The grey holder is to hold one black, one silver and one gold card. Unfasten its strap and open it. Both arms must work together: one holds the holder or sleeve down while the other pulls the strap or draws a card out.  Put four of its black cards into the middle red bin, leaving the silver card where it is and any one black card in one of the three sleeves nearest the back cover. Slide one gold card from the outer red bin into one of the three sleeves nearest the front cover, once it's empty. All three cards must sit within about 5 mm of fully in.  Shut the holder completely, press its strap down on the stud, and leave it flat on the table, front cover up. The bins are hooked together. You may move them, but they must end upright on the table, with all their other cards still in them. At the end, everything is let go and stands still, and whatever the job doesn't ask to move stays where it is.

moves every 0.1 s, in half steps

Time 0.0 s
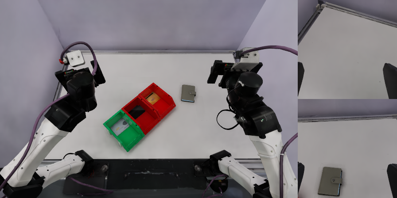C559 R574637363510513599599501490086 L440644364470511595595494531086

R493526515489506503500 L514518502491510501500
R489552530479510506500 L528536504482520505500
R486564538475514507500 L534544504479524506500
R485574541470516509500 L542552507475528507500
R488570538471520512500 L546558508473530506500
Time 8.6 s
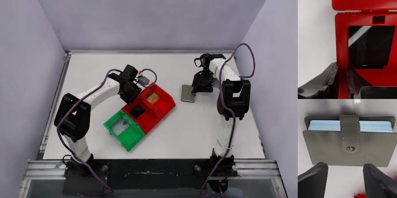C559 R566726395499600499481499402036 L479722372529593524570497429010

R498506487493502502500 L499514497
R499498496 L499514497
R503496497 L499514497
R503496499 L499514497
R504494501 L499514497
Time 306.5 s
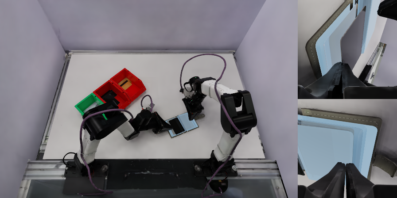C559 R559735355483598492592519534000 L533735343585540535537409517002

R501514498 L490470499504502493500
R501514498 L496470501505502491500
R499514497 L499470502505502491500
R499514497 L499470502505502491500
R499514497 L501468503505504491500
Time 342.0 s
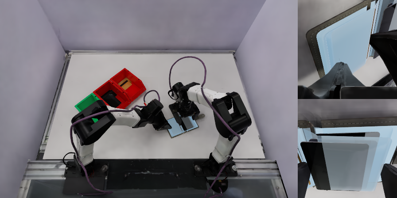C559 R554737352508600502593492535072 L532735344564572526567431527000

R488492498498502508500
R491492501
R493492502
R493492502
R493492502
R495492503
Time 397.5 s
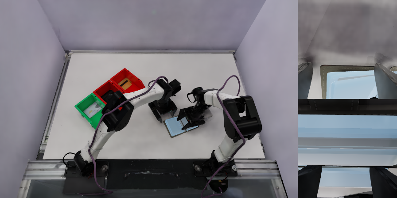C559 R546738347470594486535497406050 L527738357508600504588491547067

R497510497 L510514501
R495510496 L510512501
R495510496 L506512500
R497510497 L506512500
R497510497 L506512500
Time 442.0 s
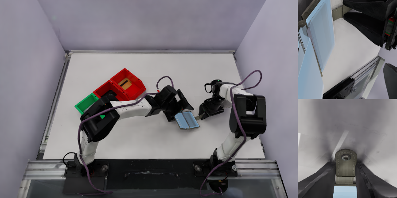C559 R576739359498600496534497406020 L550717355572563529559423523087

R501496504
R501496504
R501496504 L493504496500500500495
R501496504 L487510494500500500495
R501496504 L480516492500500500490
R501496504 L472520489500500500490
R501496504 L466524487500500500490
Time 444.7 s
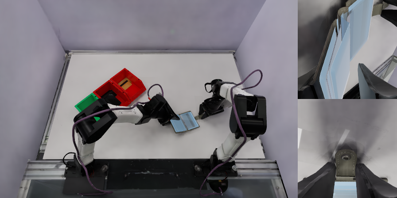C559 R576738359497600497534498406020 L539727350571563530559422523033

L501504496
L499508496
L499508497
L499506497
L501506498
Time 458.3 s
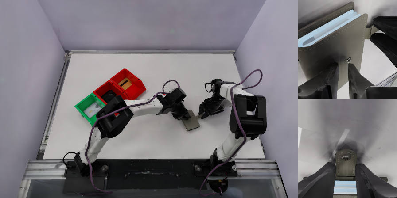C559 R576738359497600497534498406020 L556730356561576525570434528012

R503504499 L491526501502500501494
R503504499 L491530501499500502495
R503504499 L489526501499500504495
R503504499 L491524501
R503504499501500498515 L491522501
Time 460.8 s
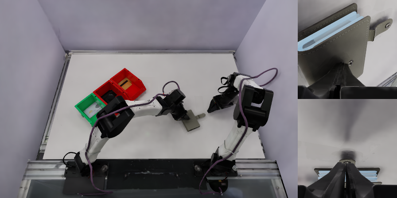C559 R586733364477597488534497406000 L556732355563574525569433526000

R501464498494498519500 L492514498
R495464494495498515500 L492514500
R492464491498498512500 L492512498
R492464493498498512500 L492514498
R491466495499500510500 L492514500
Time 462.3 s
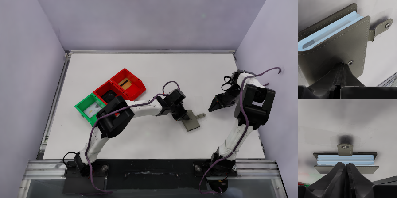C559 R586729363469594485535497407000 L556732355563574525569433526000

L492512498
L492512498
L492514500
L492514498
L492512500
L492514500
R501516503 L494498500
R501528503 L497484501
R499542502 L484482510
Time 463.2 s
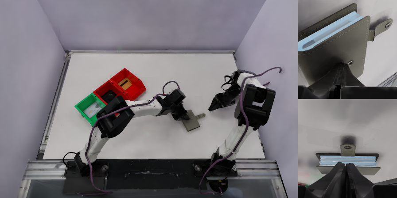C559 R586729364470594487535499407000 L556732355563574525569433526000

R499550497 L476480518
R496548492 L475480519
R497548491493500502500 L475484519
R497550491493500502500 L476490518
R495552488491500503500 L476494518
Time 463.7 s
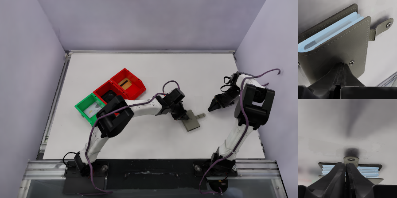C559 R586733365471595490535501406000 L556732356563574524570433525000

R496550486491500503500 L476496518499494504500
R495542488491500503500 L474502517499494504500
R494534486491500503500 L474510517499494504500
R494530486491500503500 L472514516498494506500
R495528484491500503500 L474516517500492506500
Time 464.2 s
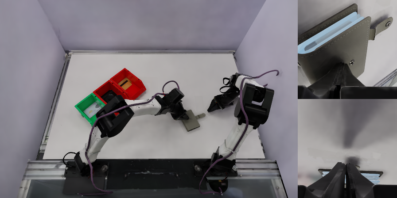C559 R587735365471595490535501406000 L556732356565573522569432525000

R495528484491500503500 L472514516500492508500
R493528483491500503500 L472514516500492508500
R494524486491500503500 L472514516499492510500
R497514491493500502500 L472514516499492510500
R499504497 L472514516499492510500
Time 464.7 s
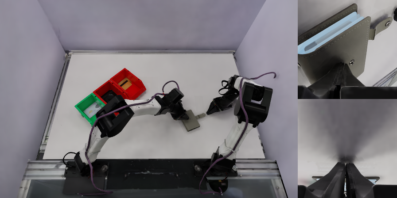C559 R586739363469594486535497407000 L555732356565573522568431525000

L472514516499492510500
L472514516499492510500
L472514516499492510500
L474514517499492510500
L472514516499492510500
L472514516499492510500
L472514516499492510500
L472514516499492510500
R494498498 L479514514499492510500
R489496496 L484514510499492510500
R481496492 L489514509499492510500
R478494491 L494514506499492510500
R473482492 L494514506499492510500
R471470493 L493514508500492508500
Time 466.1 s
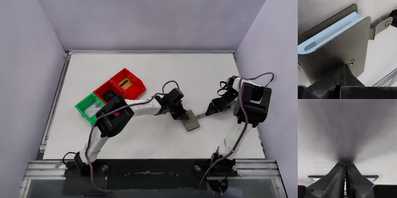C559 R584739362469594484536496407000 L556732356565573522568431525000

R471460493 L493514508500492508500
R465452491 L493514508500492508500
R459450485 L494514506500492508500
R454454479 L494514506500492508500
R449460474496504505500 L493514508500492508500
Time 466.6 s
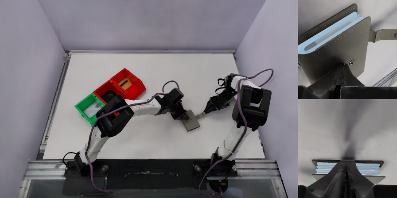C559 R580733362472595487537498407000 L555732356565573522568431525000

R450464472496504505500 L493514508500492508500
R448470471497504503500 L493514508500492508500
R449474474497504503500 L494512506500492508500
R451482476497504503500 L494514506500492508500
R456486480497506503500 L494514506500492508500
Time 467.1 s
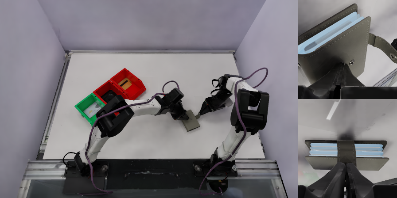C559 R572730358471595486537497407000 L555732356565573522568431525000

R462490482499506504500 L493512508500492508500
R472490489499506502500 L493512508500492508500
R477492493 L493512508500492508500
R478494497 L493512508500492508500
R476496497 L494514506500492508500
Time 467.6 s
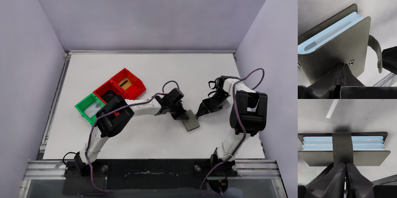C559 R568730356471594484536495407000 L555732356565573522568431525000

R472496496 L494512506500492508500
R473496494 L494514506500492508500
R476496495 L493514508500492508500
R480494496 L493512508500492508500
R484494497 L493512508500492508500
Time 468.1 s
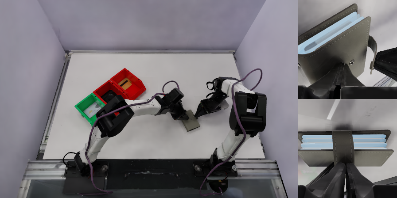C559 R567730355472595485535496407000 L555732356565573522568431525000

R484494497 L494512506500492508500
R484494497 L493512508500492508500
R484494497 L494512506500492508500
R486494498 L493512508500492508500
R490494499 L494512506500492508500
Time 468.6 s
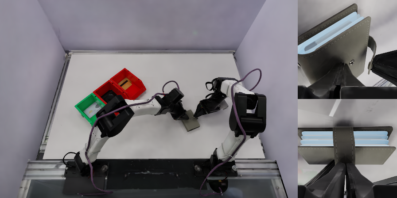C559 R565730355471595486535496406000 L555732356565573522568431525000

R496496501 L493512508500492508500
R496498501 L494514506500492508500
L493512508500492508500
L494512506500492508500
L493512508500492508500
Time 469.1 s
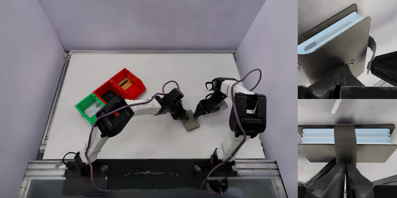C559 R564729355470594486535497406000 L555732356565573522568431525000

L494512506500492508500
L493512508500492508500
R504502499 L494512506500492508500
R504502499 L493512508500492508500
R504502499 L493512508500492508500
R501506498501498496500 L493512508500492508500
R495512496502498492500 L494512506500492508500
R493518496502498492500 L494512506500492508500
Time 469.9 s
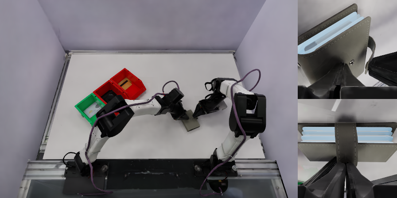C559 R563730354469594486535497407000 L555732356565573522568431525000

R493520496502500492500 L494512506500492508500
R502516501502502492500 L493512508500492508500
R508518507504504493500 L493512508500492508500
R510518509506502494500 L493514508500492508500
R510522509506502494500 L494512506500492508500
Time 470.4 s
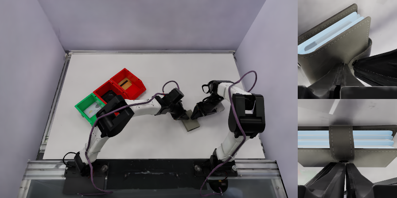C559 R561732353470594485535497407000 L555732356565573522568431525000

R510524509504500493500 L494512506500492508500
R509518511504500493500 L494512506500492508500
R510516509504500493500 L493512508500492508500
R510516509504500493500 L493512508500492508500
R510516509504500495500 L493512508500492508500
R509514511504500495500 L494512506500492508500
R510514509504500493500 L494512506500492508500
R510514509504500495500 L494512506500492508500
R508514509 L493512508500492508500
R508512509 L493512508500492508500
R508512507 L493512508500492508500
R508512507 L494510506500492508500
R508512509 L494512506500492508500
R508512509 L494512506500492508500
R508512509 L493510508500492508500
R508512509 L493510508500492508500
R508512509 L493510508500492508500
R508512507 L494510506500492508500
R506500506 L494510506500492508500
R506486506 L494512506500492508500
R506472506503500490540 L493512508500492508500
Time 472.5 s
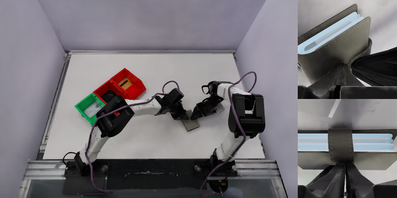C559 R561733353470594486535497406003 L556732356565573522568432525000

R506460506506500487540 L493512508500492508500
R514444509509500478533 L493512508500492508500
R518428510511502472500 L494512506501492509500
R515434507509502478500 L494512506500492508500
R512450502503502484500 L493512508500492508500
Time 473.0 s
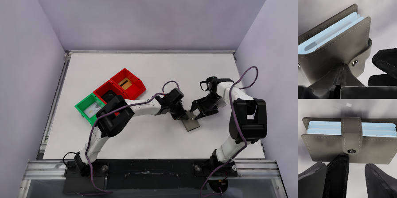C559 R563727356483598494536501407040 L555732356565573522569432525000

R509468492496502492500 L491512510500492508500
R507478492495502496500 L493512508500492508500
R504476495 L494512506500492508500
R501476496 L494512506500492508500
R501478498 L494512506500492508500
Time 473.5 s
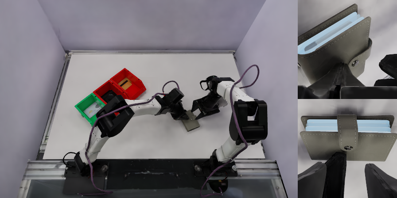C559 R563726355485599493535498406040 L556732356565573522569432525000

R501484496 L493512508500492508500
R499490496 L493512508500492508500
R501494496 L493512508500492508500
L494512506500492508500
L494512506501492509500
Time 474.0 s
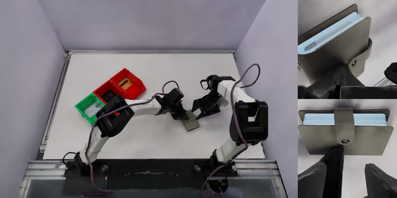C559 R563724354486599492535497406040 L556732356565573522569432525000

L494512506500492508500
R499500504 L493512508500492508500
L491512510501492509500
L491512508500492508500
L493512508500492508500
L491512508500492508500
L494512506501492509500
L494512506500492508500
R516478509501500496540 L494502506500492508500
R533456516505500491540 L494492506500492508500
R548434519504500487535 L496482505500492508500
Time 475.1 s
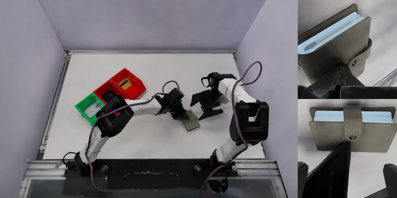C559 R564721357486599494535500406078 L556732356565573522569432525000

R560430510501500484508 L496472505501492509500
R549452492496498486505 L498472508502492507500
R550452486495496484500 L492456504501492504500
R555446486493494483500 L490436499499494502500
R545456489494494486500 L475414492499494502540
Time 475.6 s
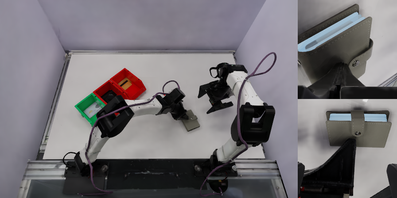C559 R572709361493600500533502405085 L555732356562575523570434525000

R533474489493494487500 L460390486500494500540
R516504476488494492500 L446376477501496498540
R508510475487494496500 L441384473499496496540
R507510483490496497500 L461372484504498487540
R507510485492496498500 L488370498508498480530
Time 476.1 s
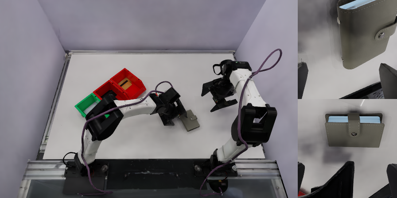C559 R576705361497600500533501406085 L543726350552583521577444530080

R505510489493496496500 L499372504510498476508
R504510493494498498500 L499382502510498476500
R504510495 L498388499510498476500
R501508496 L500386500510500476500
R501508498 L507384504510500474500
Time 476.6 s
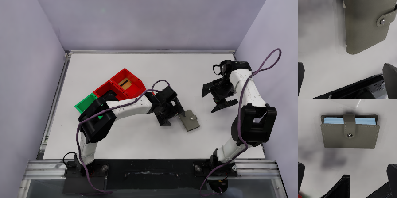C559 R576705360498600498535499406085 L539721348552583521578444530085

R501508498 L508386507510500474500
R501506498 L507390504510498474500
R501504498 L506392502510498476500
R499502497 L508392502508500473500
R499502497 L515396507510500474500
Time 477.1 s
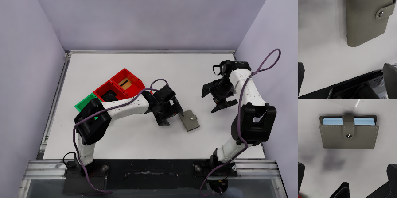C559 R576706360498600497535498406085 L537718347552583521577444529085

L517402507510500474500
L519406508508500473500
L519406506508500473500
L520406508508498473500
L520406508510498474500
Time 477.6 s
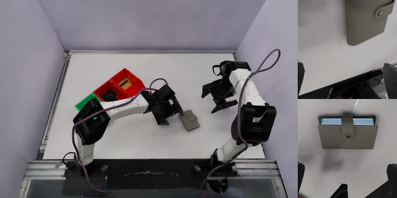C559 R576706360498600497535498406085 L536717348552582522577443529085

L520410508510498476500
L520424508507498479500
L519450506503500484500
L517472507501500490500
L515484507502500492500
